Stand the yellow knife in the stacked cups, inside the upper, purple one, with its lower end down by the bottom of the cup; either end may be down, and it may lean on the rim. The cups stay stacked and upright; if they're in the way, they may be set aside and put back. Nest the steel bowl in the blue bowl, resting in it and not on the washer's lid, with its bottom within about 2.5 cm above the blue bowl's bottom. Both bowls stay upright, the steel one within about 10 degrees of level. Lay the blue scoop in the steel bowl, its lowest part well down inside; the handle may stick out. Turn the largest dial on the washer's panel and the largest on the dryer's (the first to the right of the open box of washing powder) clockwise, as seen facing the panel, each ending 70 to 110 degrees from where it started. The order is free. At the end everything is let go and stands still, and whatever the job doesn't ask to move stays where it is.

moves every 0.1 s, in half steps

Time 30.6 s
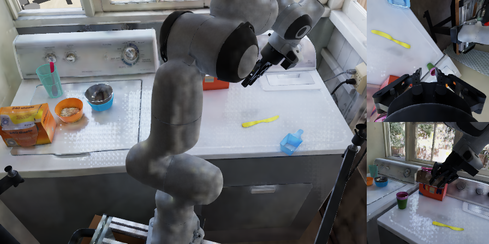C546 R552677466449585490443458430040e507586388

R514544470516448468500
R520554485516446466500
R521566507516446466500
R523572519516448468500
R528578527516448468500
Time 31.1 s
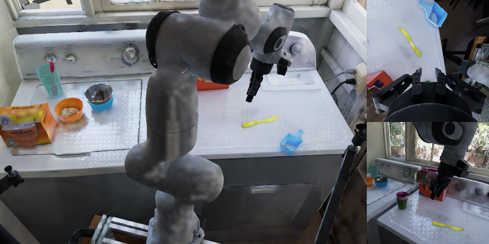C546 R556694464484598488481485403040e502583382

R530578528516448468500
R528576529516448468500
R528576529518448467500
R525564525514456472500
R519552522511464478500
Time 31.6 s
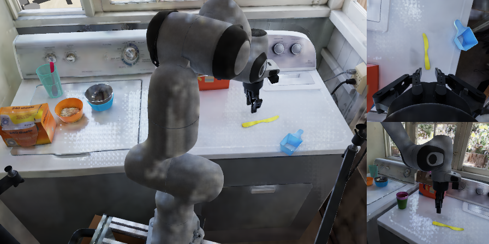C546 R563713470513599501524498403040e502584387

R512522515506482487500
R505504507503496496500
R502494502
R503494504
R503498504
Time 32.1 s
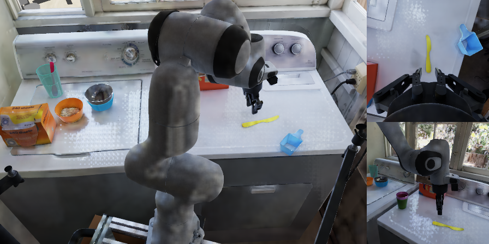C546 R563714471516599504528499404040e502585388

R503498504
R503498504
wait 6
R502528500
R504556499
R504580499
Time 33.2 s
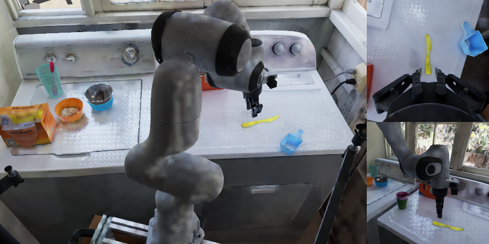C546 R564722471517599503529498404040e504587392

R502578502502502500500
R500558502
R500548502
R500534502
R500528502
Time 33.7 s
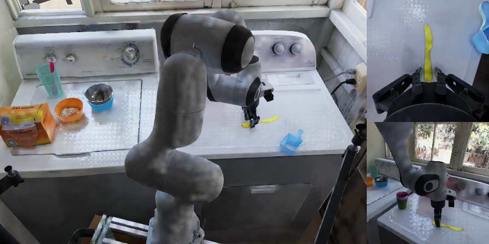C546 R564736471517599503528498404040e508593402

R500512502500500500460
R500502502500500500460
R502498500500500500464
R500500498500502500473
R499502496500502500483
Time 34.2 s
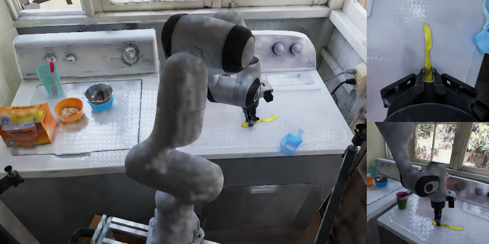C546 R564736471517598503528499404016e508594403

R499500496500500500485
R500500498500500500484
R500502498500500500484
hold
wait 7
R500480500
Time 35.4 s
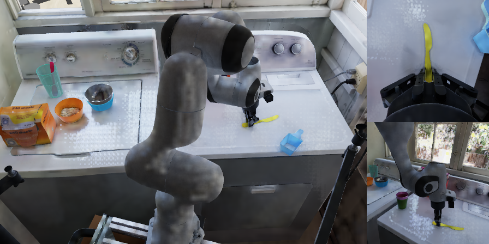C546 R564736471517598503527499404016e507593401

R500458500
R494416501
R490388501
R451394498498508514490
R417412497498518529490
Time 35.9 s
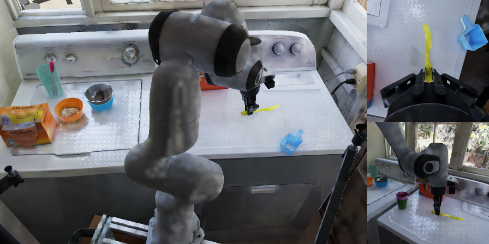C546 R558716470510599502523499403016e502585388

R393426502499520538490
R398424504499518536490
R397426500499518536490
R393426502499520534490
R393426500499520534490
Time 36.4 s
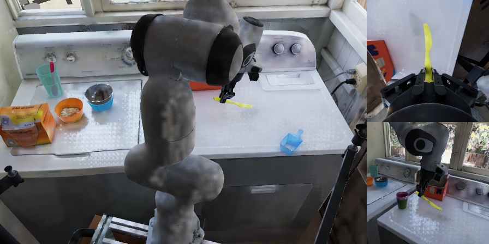C546 R529699470477597501504502400016e496581375

R397426498497518535490
R397426500499520534490
R397428500499520534490
R411438500500516528490
R429448497499512522490
